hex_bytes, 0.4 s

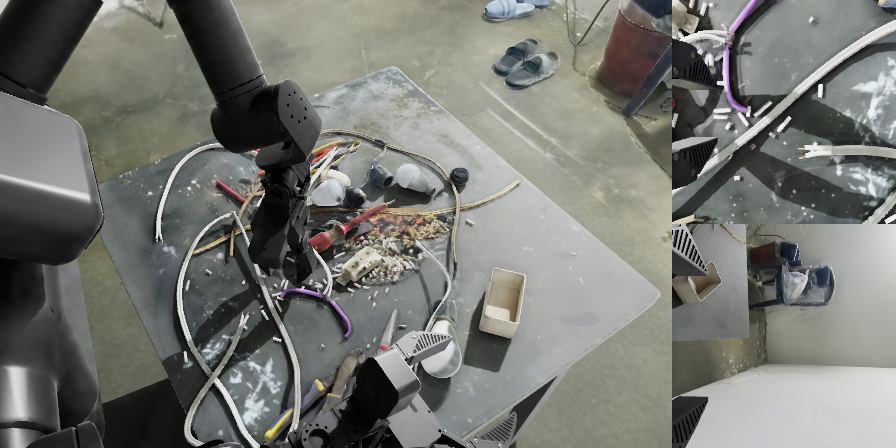R 188 665 303, 80 29 52, 54 2 -84, 108. L -81 868 589, 0 100 0, -96 0 27, 48. Camera 897, 1 78 63, 100 -1 0

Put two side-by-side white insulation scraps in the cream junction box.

8008008008008008000008067FC84F7F980C7F3BB6
